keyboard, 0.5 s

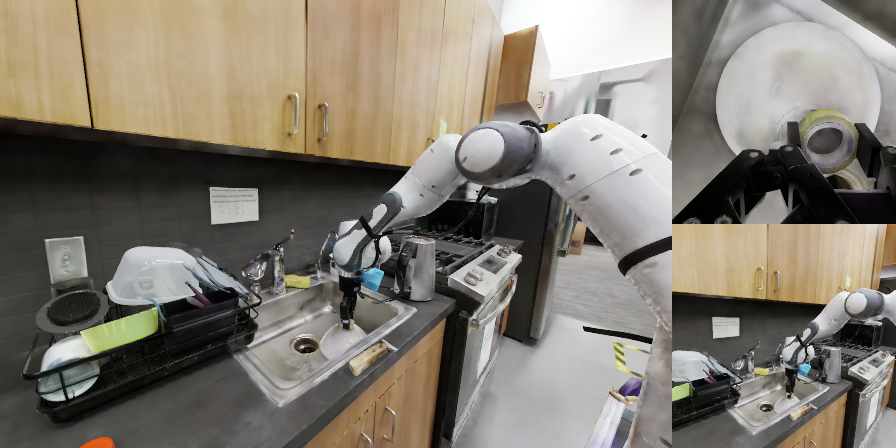R 55 467 775, 0 100 -3, -30 -3 -95, 44. Camera 558, 1 17 99, 100 -3 0

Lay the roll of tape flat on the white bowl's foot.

> w1 x39
